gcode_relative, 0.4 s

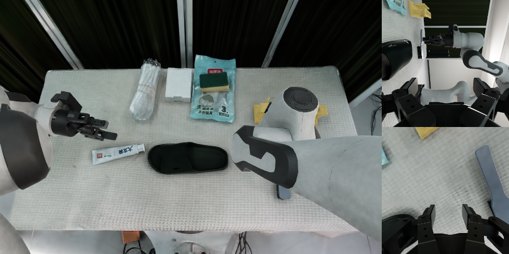R 449 -205 83, -1 0 -100, -46 -89 0, 42. L 447 245 191, -14 -99 0, -1 0 100, 85. Camera 186 6 855, 40 1 -92, 5 -100 0

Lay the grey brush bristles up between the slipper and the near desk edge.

T1 G91 G1 X-8.2 Y-62.4 Z-4.0 A0.2 B0.1 C19.2 S42.1
T2 G91 G1 X0.0 Y0.0 Z0.0 A0.0 B0.0 C0.0 S85.0
